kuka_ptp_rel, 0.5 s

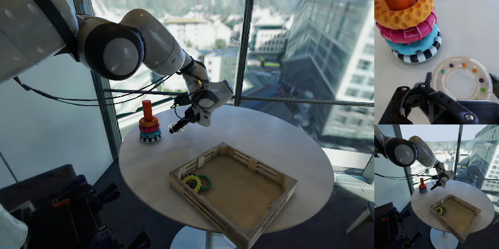R joints 0 66 9 -64 35 106 54, 652 224 36, -34 64 -69, 90 43 -4, 84. Camera 195 -445 486, 55 69 -47, 78 -63 0

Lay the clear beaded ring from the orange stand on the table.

PTP_REL {A1 0.24, A2 1.27, A3 -0.14, A4 0.70, A5 -0.11, A6 0.73, A7 -0.10}
GRIP(43.7)
